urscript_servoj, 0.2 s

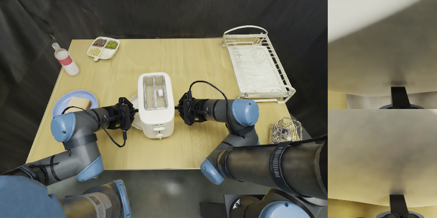R joints -47 -103 -149 30 100 -60, 411 -48 108, 42 61 -67, 81 7 58, 0. L joints -70 -84 -159 -2 47 106, 398 121 108, 52 -52 -67, -81 -7 -58, 0. Camera 65 5 738, 47 0 -88, 0 -100 0
servoj([-0.8240, -1.7972, -2.6046, 0.5173, 1.7374, -1.0508]) # right
rq_move(255) # right
servoj([-1.2207, -1.4717, -2.7720, -0.0306, 0.8283, 1.8456]) # left
rq_move(255) # left

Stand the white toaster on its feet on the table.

servoj([-0.8183, -1.7988, -2.6024, 0.5180, 1.7327, -1.0475]) # right
servoj([-1.2276, -1.4732, -2.7703, -0.0246, 0.8292, 1.8374]) # left
